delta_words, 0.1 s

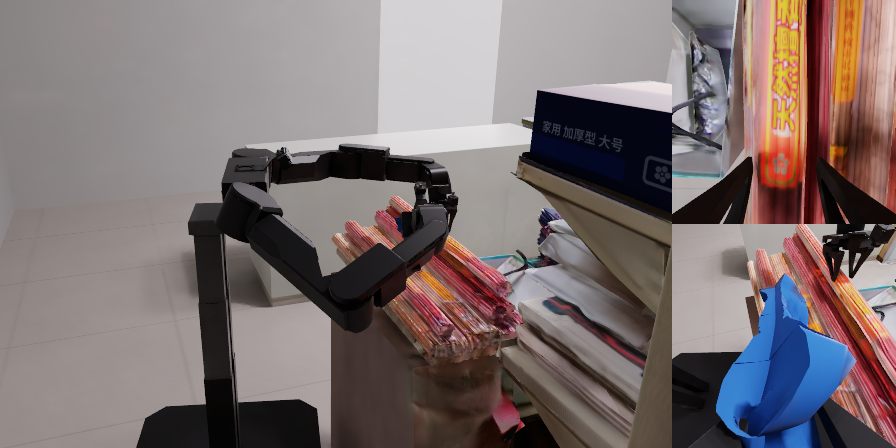R 206 568 1502, -8 52 85, 100 1 9, 30. L 332 687 1828, 11 94 -32, -94 -1 -35, 49. Base. Camera 516, 0 34 94, 100 0 0

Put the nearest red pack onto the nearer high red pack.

R right 0 close 30 L left 21 up 10 near 7 cw 1 open 1 B500500500
